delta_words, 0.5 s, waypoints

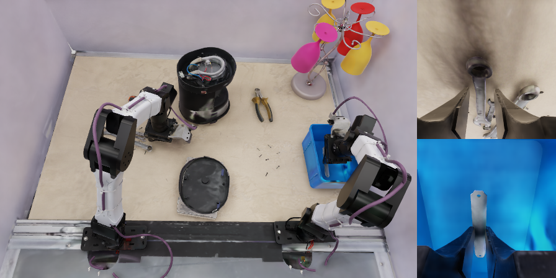R 475 921 409, -1 93 37, 100 0 3, 14. L -160 943 502, -1 100 -2, -21 -2 -98, 27. Camera 956, 4 88 46, 100 -5 0

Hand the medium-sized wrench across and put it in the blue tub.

R right 1 up 4 open 11 L down 2 away 1 tipaway 0 close 27
